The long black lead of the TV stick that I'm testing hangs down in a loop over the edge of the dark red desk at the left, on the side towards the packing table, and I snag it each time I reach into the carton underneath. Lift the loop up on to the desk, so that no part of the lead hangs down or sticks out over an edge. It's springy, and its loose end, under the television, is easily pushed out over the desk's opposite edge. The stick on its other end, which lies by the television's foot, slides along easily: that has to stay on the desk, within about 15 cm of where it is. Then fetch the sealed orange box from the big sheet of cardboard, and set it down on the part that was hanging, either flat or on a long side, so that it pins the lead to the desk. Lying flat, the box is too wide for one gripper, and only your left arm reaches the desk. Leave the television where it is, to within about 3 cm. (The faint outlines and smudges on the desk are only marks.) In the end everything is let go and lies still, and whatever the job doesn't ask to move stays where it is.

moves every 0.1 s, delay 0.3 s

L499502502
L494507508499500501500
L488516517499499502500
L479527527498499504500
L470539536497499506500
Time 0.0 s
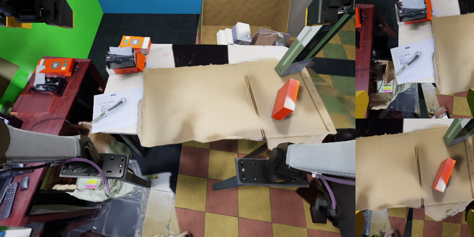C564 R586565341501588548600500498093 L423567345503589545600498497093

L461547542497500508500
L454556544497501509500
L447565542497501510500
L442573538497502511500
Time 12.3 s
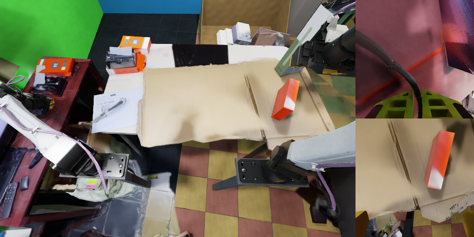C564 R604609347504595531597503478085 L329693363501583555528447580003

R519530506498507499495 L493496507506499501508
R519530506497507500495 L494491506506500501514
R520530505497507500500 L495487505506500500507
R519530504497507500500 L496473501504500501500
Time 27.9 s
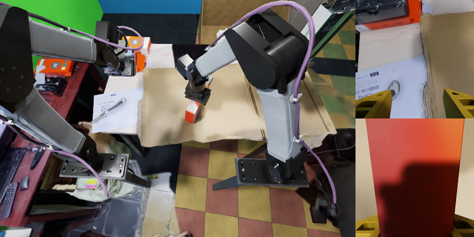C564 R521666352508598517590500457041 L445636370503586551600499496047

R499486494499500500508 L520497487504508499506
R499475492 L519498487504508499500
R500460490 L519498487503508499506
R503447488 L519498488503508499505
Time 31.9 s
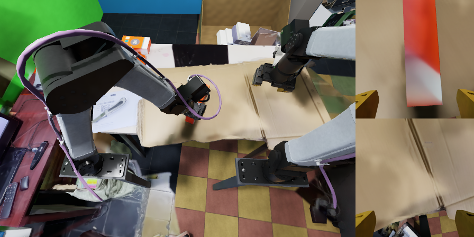C564 R583634347507598521596499471071 L512652338526585545589497454073

L501499502
L502498502
hold
hold
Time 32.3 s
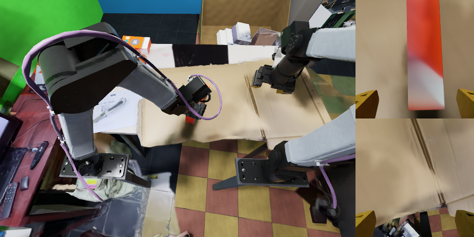C564 R582635345505598519596500472071 L512652339524585547590499456073

hold
hold
hold
L504505503
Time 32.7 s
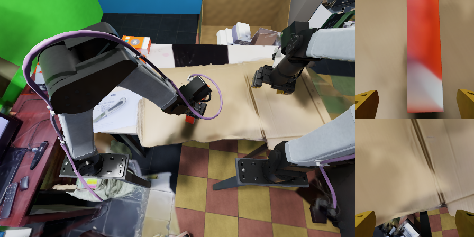C564 R582635345505598519596500472071 L512652339524584548590499457073

L507508507500500501500
L513516514
L515521519
L513525521
L509525521
L505523520
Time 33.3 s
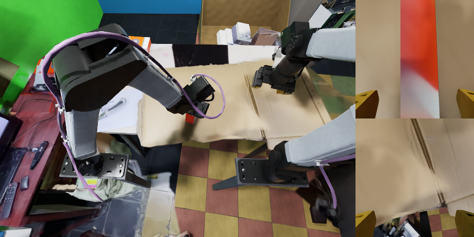C564 R582635345505598519596500472071 L516655342524584548590499457073

L505520519
L505513513501503500495
L503508507500503500495
L501504503500503501488
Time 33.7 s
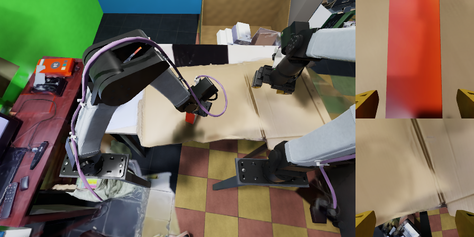C564 R582635345505598519596500472071 L519663347523584549591499459073

L500502502500503501488
L499503501499503501488
L497504501499502501488
L497504500499502501488
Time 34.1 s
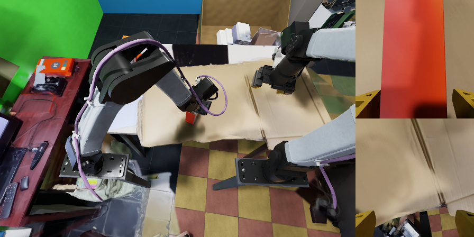C564 R582635345505598519596500472071 L521665350523584549591499458061

L498504500499502501488
L498503499499502501488
L499502499499501500488
L499502498499501500488
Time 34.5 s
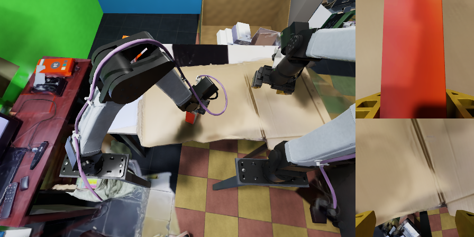C564 R582635345505598518596500472071 L521665350523584550591500457043

L500502498499501500488
L499502498499500500488
L499502498499500500494
L499502498499500500494
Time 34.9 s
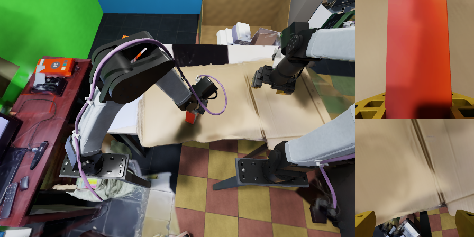C564 R582635345505598518596500472071 L520665351523584550590501457036

L499499498499500500494
L499497498499500500504
L499485498
L499473498
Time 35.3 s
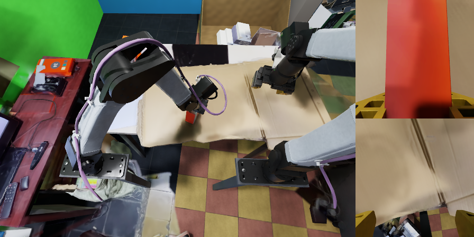C564 R582635345505598518596500472071 L520665351523584550590501457036

L495456500499499500500
L492438502499497500500
L487421509501494499500
L484411514503492499500
L487430512503493499500
L486430512502492499500
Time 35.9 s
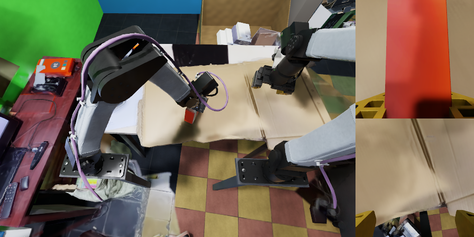C564 R582635345505598518596500472071 L519659350522586546590500456036

L483428511502490500500
L481428510502490500500
L484427511504490498500
L489444508504492498500
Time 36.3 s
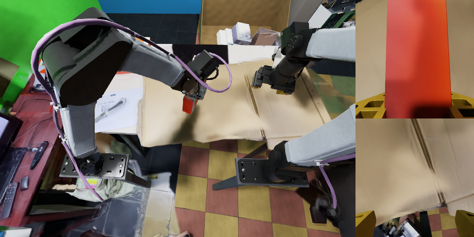C564 R582635345505598518596500472071 L515641353519586546592501461036

L491461505504494499500
L492473503504495500500
L493474503504495499500
L495473505505495498500
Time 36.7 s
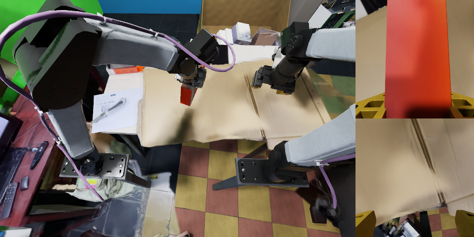C564 R582635345505598518596500472071 L513629355519586547593499464036

L496472506506495497500
L498473507506495497500
L500477507505496497500
L501486505504498498500
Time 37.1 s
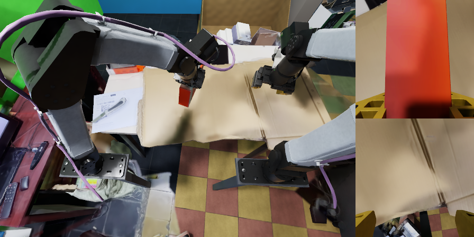C564 R582635345505598518596500472071 L511629354516587546594501465036

L500497502
L498503499
L499504499
L499505499
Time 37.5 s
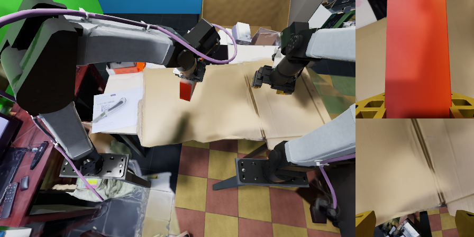C564 R582635345505598518596500472071 L511621356517584552595500469036

L499505498
L499504498
L499504499
L499504499
L499504499
L500504499
L501502500
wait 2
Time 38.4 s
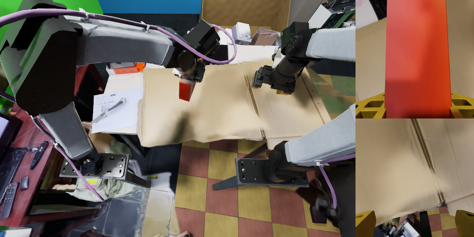C564 R582635345505598518596500472071 L511622356517584551595500469036

hold
hold
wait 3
L498501502499499500500
L492501511499496500500
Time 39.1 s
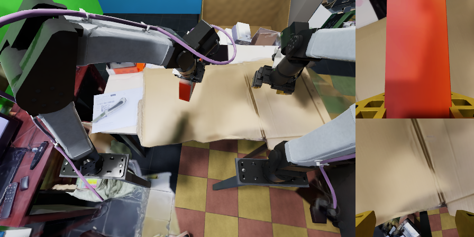C564 R582635345505598518596500472071 L511622356517584552595500469036

L481500523499492500500
L468500537499486500500
L455499550499481500500
L443498558499477500500
L429500563499473501500
L412502561497469501500
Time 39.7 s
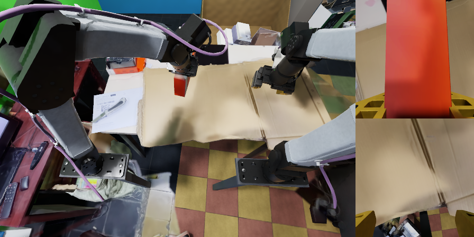C564 R582635345505598518596500472071 L503622363512584553598500478036

L397504558496466502500
L382505551496463502500
L371505542496461502500
L361505529496460502500
